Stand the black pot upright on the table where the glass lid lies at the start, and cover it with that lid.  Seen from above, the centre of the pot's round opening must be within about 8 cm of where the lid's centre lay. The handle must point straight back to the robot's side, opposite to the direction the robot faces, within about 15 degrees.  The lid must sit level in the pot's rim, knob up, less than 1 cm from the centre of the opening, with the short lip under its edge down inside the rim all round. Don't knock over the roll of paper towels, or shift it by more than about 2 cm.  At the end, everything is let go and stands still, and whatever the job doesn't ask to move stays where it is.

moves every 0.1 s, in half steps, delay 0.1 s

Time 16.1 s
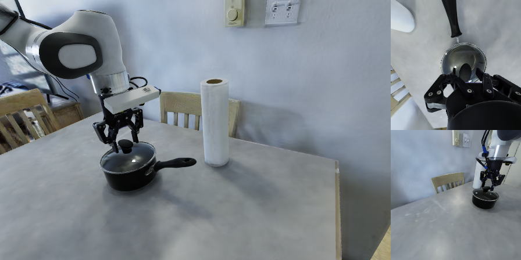C528 R443580379495600503436499423064e384454297

R623478457527474553500
R628500463525474552500
R608514481521476545500
R585524501517476539500
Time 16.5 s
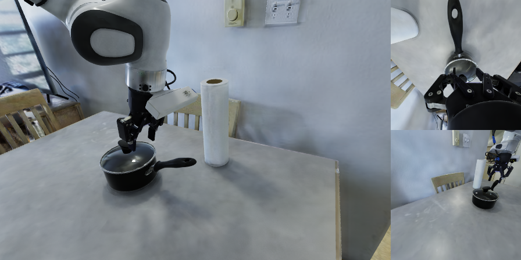C528 R460574369470595513445494417064e397456293

R557528518511480528500
R539524526507484520500
R523518528504490512500
R513510528503494508500
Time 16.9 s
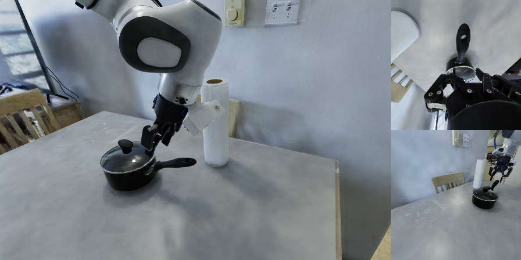C528 R469577367456588515453492412064e408464294

R508504523502496505500
R508502518502496505500
R508500514
R508502514
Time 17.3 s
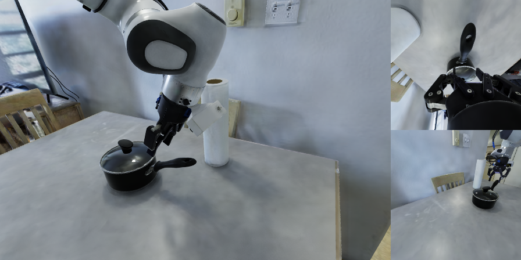C528 R469577368455588515454492412064e410466296

R508504512
R507506509
R507504505
hold
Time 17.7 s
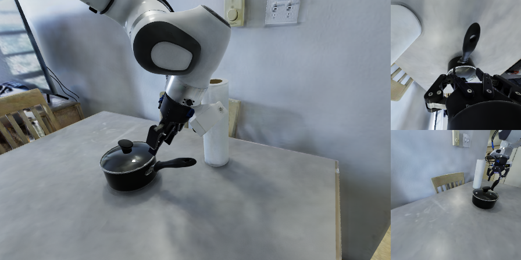C528 R470578370453587516455491411064e411468297

hold
R499496497
R499496497
R497498497
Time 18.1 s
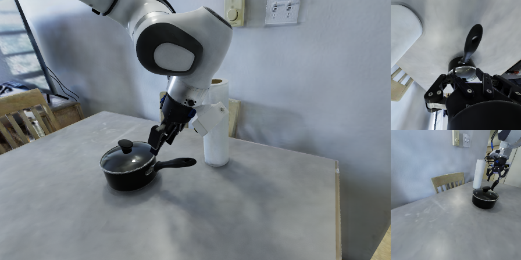C528 R470578370453587515455491411064e412469297

R497498497
R497498497
R497498497
R496498499
R496498499
R494498498
R494498498
R494498498
R496498499
R496498499
R497498497
R499498497
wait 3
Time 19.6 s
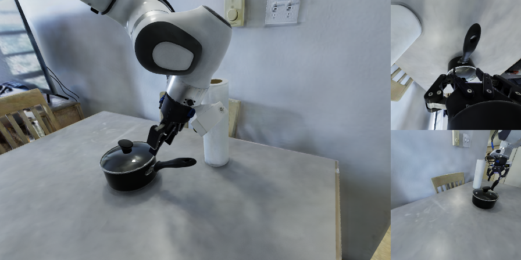C528 R470578369453587515455491411064e411468297

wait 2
R502512501
R501524498
R501550496501502498500
R501576496
R503590497501504498500
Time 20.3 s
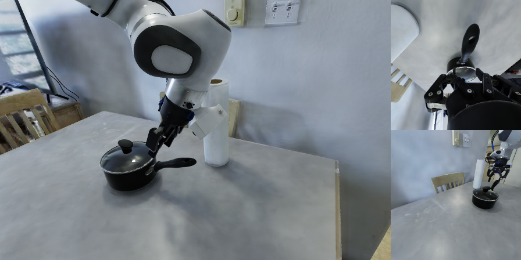C528 R469581368453587516454491412064e412469297

R504598500
R505588504
R508576507
R509556510
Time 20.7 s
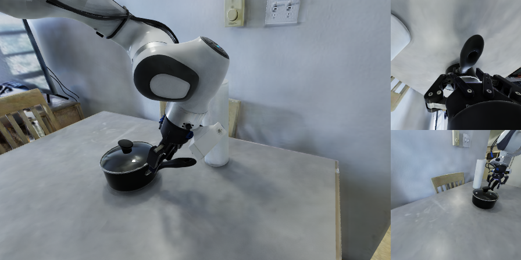C528 R468593366453587515453490412064e413472299

R511542511
R512528513
R512520513
R512516513
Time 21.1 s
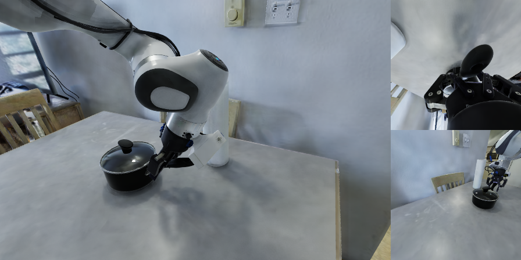C528 R468596366453587515453490412064e413474300

R512514513
R512514513
R512514513
R511514511
R510512508
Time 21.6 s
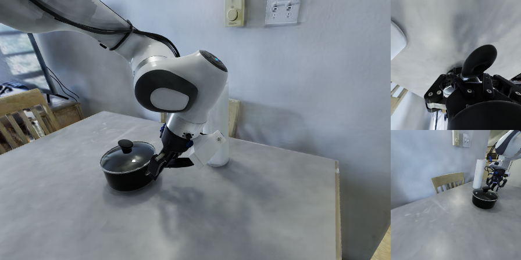C528 R468597367454587516453491412064e414474300

R509508505
R507502505
R503498503
hold
